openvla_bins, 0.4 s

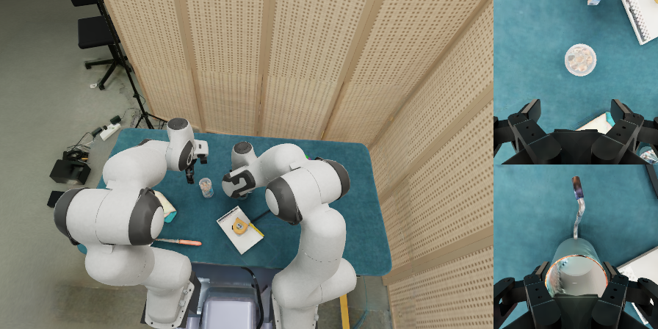R -24 115 1323, -3 54 84, 11 83 -54, 62. L -241 39 1216, -2 54 84, 15 83 -54, 85. Camera 1234, 2 -55 -84

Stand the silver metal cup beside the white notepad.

128 128 129 129 128 128 254 128 127 127 128 128 128 255
